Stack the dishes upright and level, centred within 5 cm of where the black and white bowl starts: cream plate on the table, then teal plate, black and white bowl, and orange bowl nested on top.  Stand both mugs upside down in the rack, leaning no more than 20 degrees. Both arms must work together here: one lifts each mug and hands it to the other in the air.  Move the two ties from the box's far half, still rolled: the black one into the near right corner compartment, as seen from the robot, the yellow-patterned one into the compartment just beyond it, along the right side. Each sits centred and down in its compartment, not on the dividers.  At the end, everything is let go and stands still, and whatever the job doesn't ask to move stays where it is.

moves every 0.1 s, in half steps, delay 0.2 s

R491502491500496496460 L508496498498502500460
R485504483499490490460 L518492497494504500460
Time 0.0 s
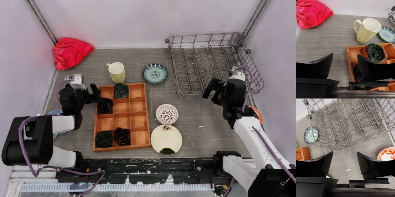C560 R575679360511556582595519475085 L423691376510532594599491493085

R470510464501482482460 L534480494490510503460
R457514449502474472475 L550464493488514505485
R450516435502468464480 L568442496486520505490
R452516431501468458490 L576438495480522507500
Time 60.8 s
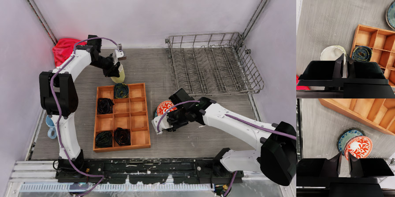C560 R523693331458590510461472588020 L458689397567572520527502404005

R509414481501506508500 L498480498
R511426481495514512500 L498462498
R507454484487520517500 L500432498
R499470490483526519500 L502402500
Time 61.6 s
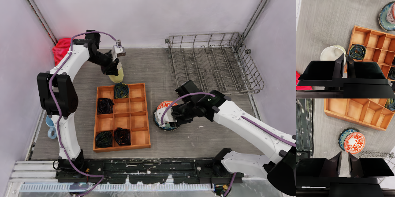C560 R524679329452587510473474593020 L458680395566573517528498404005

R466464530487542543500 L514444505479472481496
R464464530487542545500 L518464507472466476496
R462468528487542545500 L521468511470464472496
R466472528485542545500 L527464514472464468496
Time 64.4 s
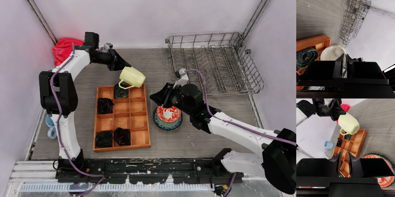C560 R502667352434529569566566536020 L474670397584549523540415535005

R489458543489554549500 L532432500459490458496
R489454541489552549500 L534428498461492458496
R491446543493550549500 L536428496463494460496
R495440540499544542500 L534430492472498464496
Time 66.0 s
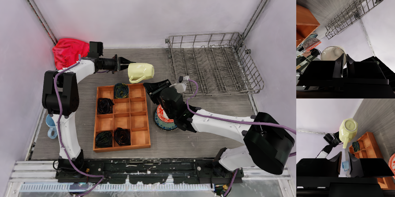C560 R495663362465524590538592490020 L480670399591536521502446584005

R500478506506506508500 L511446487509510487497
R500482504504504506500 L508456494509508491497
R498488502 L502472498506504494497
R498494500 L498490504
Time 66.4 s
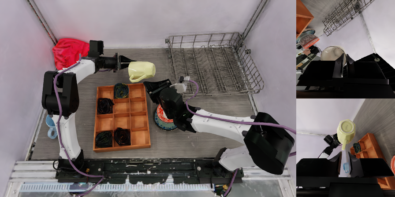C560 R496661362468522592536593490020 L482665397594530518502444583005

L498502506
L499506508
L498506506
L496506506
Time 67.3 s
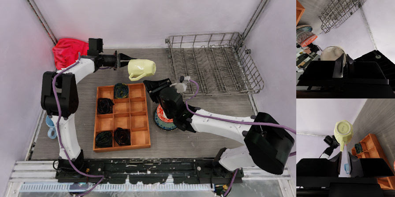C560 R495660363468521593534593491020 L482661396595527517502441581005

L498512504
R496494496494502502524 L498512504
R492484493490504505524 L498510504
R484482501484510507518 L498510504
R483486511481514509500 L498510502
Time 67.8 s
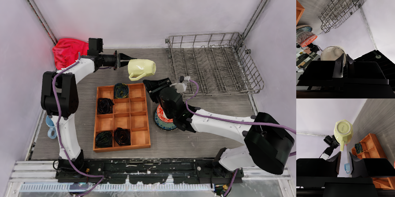C560 R495659362468521592534594490034 L482661396595527517502441581005

R484506529480516505500 L498510502
R484534539482514501500 L500508500
R485554545486510495500 L500508500
R489552547490508495500 L500508500
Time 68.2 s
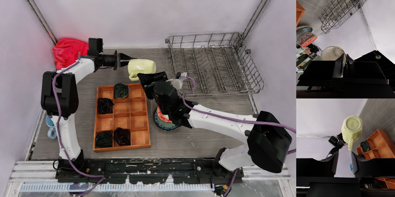C560 R489653364469523592526595485044 L482661397595527518502441581005

R492532539496506496500 L500508500
R496516538 L500506498
R498508536 L500506498
R496504536 L500506500
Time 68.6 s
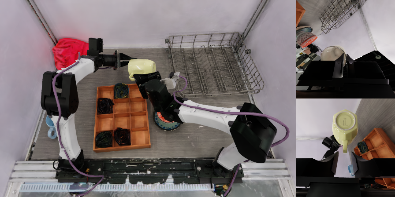C560 R485660368471529591529593479044 L482661397595527518502441581005

R496506532 L500506500
R498506530 L500506500
R498506528 L500504500
R498506528
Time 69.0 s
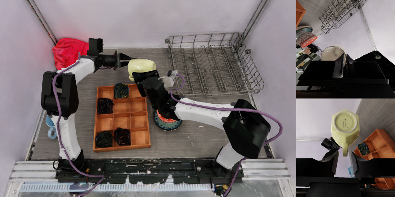C560 R483661371472529591528594479044 L482662397594528518502442581005

R498506530
R502504524
R505502522
R509502517
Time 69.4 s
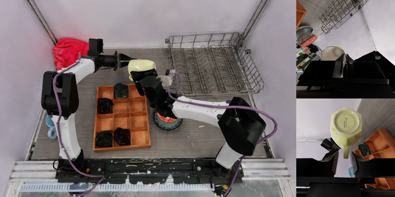C560 R482662373472529591528594479044 L482662397594528518502442582005

R509500515
R511502515
R511502515
R509502513
R504502508
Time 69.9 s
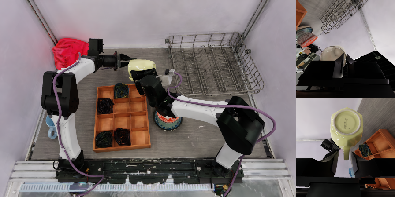C560 R482662374472529591528594479044 L482662397594528518502442582005

hold
hold
hold
hold
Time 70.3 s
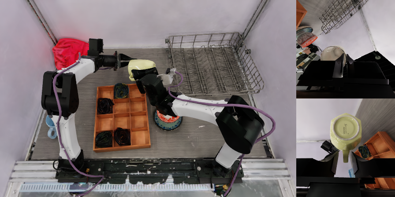C560 R483662376473529592528594479044 L482662397594528518502442582005

hold
hold
R500500498500500500460
R500500498500500500460
R500500498500500500469
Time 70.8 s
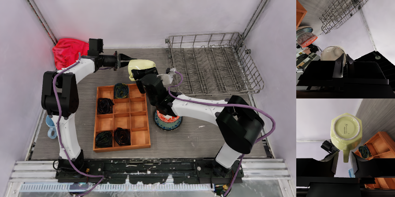C560 R483662376473529592528594479038 L482662397594528518502442582005

R498496498500500500488
R498496498500500500488
R500496500502500500488
hold
hold
R500498500
R500496500
R500496500
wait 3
L500500498500500502527
L500500498500500502527
L500500498500500502523
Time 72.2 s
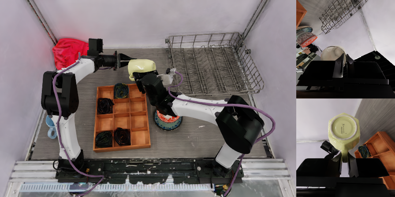C560 R483663376473529592528594478013 L482662397595527518502442582006

R500494500
R500494502
R500494502
R500494502
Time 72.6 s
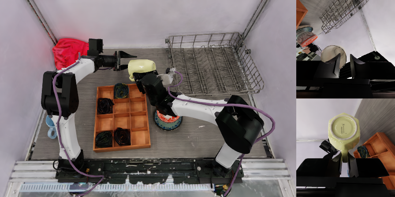C560 R483663376473530592531593479013 L482662397595528517502443582031

R500494500
R500494500
R500494502 L486504507
R500494502 L471510512
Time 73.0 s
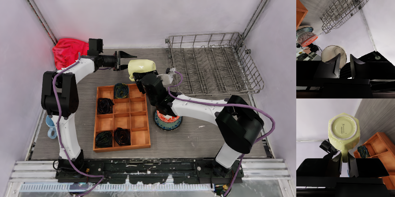C560 R483663376473530592530593479013 L482662397595528517502443582031

R500494502 L443518516
R500496500 L421532517
R500496500 L429538514
R518494501500500498490 L432550500495502508500
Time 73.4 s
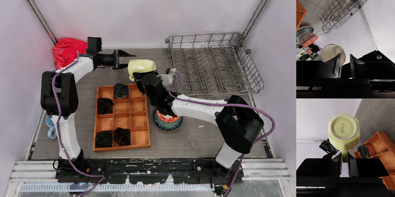C560 R483663376473530592529593478013 L479661397594528518503440580031

R536494500498502496490 L441552484493506516500
R563500506493504488490 L440546468498510524500
R587500513491506483490 L435546460498510530500
R595496514489506479490 L429556458496506534500
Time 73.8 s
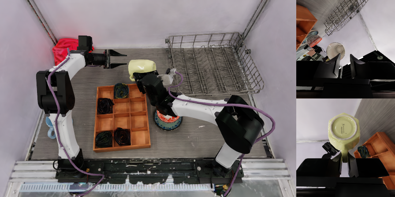C560 R484664376474530592529593478013 L469662399593532519505438578031

R599500514486504475490 L433562454492504537500
R595512508484502471490 L439562450492504537500
R595526506480500467490 L439554448494504538500
R570526498482498471490 L453538459496504528500
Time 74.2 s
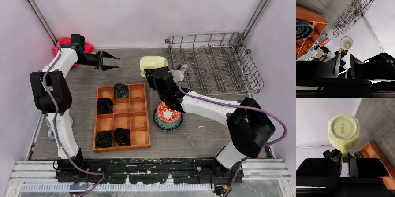C560 R498662381482534592532591473013 L460664394589543517517436575031

R570526498482498471490 L449526457500504530500
R572522497482496473490 L449518453502504530500
R586516505482498471490 L443516447504504534500
R574506503487500477490 L451514457502502528500
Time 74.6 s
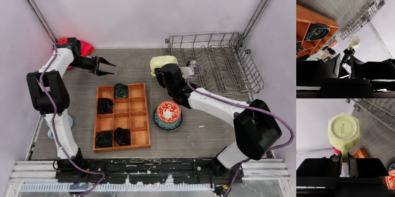C560 R509666383489542590541584465013 L454670390582555515527439574031

R574502503487500477490 L449520453498502528500
R570500502486498475490 L447528451496502530500
R583498509484498473490 L440534444496502534500
R567488508489498479490 L451528453496500528500
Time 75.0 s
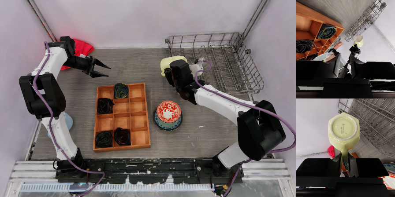C560 R521670386497549587549577458013 L448668385575564517536438570031

R569482512491500479490 L449524453498502528500
R567484510491498479490 L447524453498502530500
R581488513489500477490 L438530444498504534500
R567488510489500481490 L449528453496502526500
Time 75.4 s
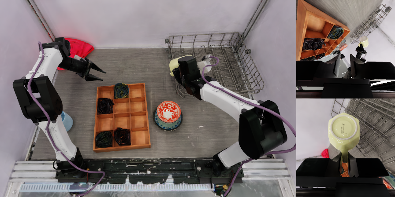C560 R532672388505555584555569452013 L442670380567572518545442568031

R571492512489500479490 L447526451498502528500
R567496512487498477490 L447528451498502530500
R581502515484500473490 L440532444496502534500
R567504512485500479490 L449526455498500528500
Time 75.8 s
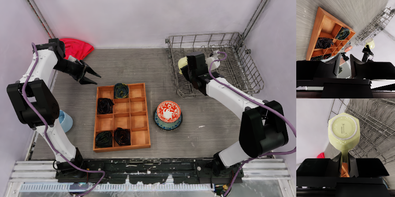C560 R544672391513557581558562448013 L436671375558579519553445565031

R571512512483500477490 L445524455498502528500
R571514512480500475490 L443528453498502530500
R583514517478502473490 L437532448498502534500
R569510512483502477490 L447530455496500528500
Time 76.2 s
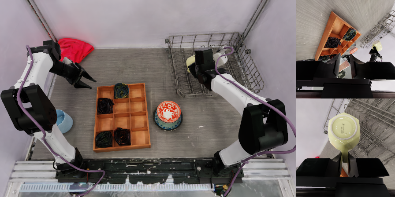C560 R554672393520559578562554443013 L430672370549585520560450562031

R571510510483502477490 L447526457500502530500
R575510507482502475490 L443528459500502532500
R589510514480504471490 L435534452500502534500
R577506511483504477490 L443528461500500528500
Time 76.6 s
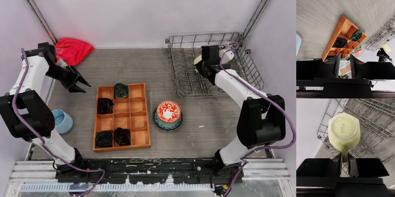C560 R564674396527561574565545439013 L424673365538590521567457560031

R581506511482504475490 L442526464502500530500
R581506509482504473490 L439528462502502532500
R593508514480506469490 L435532454502502536500
R581506509482508475490 L444526463500500528500
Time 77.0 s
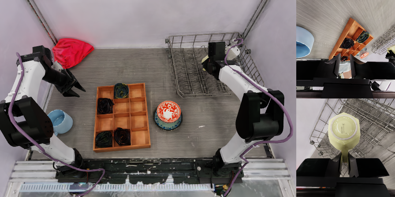C560 R575676399534562570567536435013 L417674360528593524573464558031

R585504507482508473490 L442526466500500530500
R587504507482508473490 L440528466500502532500
R597502512480508471490 L433534454500502536500
R581502509482508475490 L443526461500500530500
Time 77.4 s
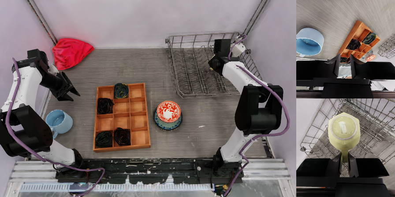C560 R586678402543562566568525432013 L411674355517595526578471555031

R585506507482508475490 L440524466502500530500
R584508505480508473490 L438526466502500532500
R589510510480508471490 L433534458502500534500
R577506507485508477490 L446530465500500528500
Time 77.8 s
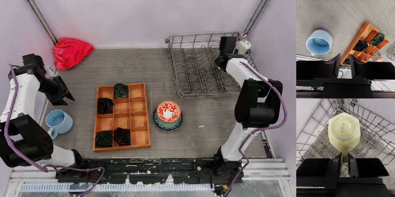C560 R597680405551561561568515428013 L405675350506595529583479552031

R564512502489506481490 L448526473502500526500
R548514501493504484490 L453528479500500524500
R540514505495504486490 L454534477497498522500
R538518504495504486490 L458530477497496520500
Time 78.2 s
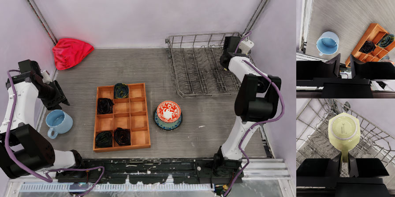C560 R606684406557561555567504426013 L400677346496595532586486550031

R532522498493506490490 L465530484499496516500
R526520494496504492490 L471530488497496512500
R520520493496504492490 L477534489497494508500
R517520491496504494490 L479534491496494506500
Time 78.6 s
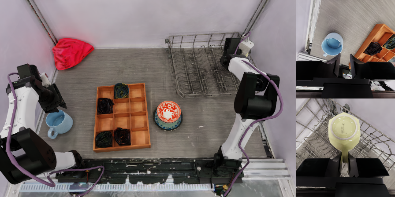C560 R609687408559559555567502426013 L397679343491594533587491549031

R517526487494504494490 L481536491494494506500
R515532485492504495490 L481534491494494506500
R515530483492504495490 L483530491496494506500
R515522485492504495490 L483528491494494506500
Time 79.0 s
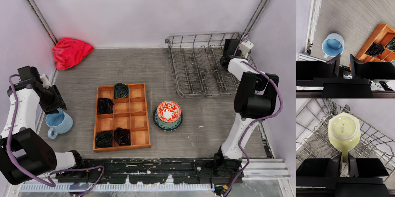C560 R609688409559558556567503426013 L396681343490594534587492548031

R515516485492504495490 L483526489494494504500
R515510485494506494490 L483522491494494504500
R515510485494506494490 L485522491494494504500
R515510485492506495490 L485522491494494504500
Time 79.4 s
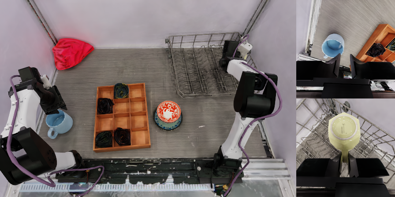C560 R609690409559558556568502426013 L396682343490593534587492548031

R513510485492504497490 L487520491494494504500
R509510487494502498490 L490514493496494502500
R507508490 L494508496
R503506492 L498506500
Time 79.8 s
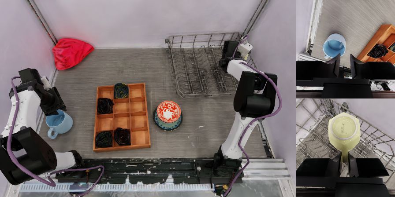C560 R611690409561557554566501425013 L394684342487594533587494550031

R500502494 L502504500
R498500496 L502504500
R496500498 L504502500
R496500498
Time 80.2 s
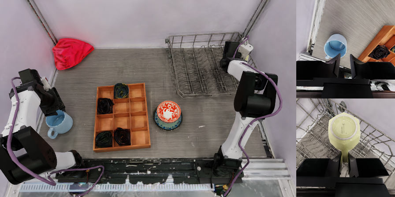C560 R612691408562558553566499425013 L393684342486594532586495551031

hold
hold
hold
hold
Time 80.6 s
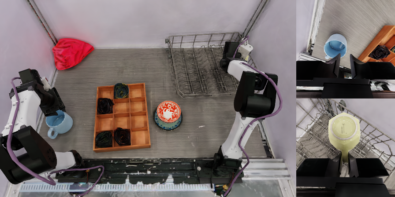C560 R612691407562559553566499425013 L393684342486594532586495551031

hold
hold
hold
R498512502502500498490 L500516502
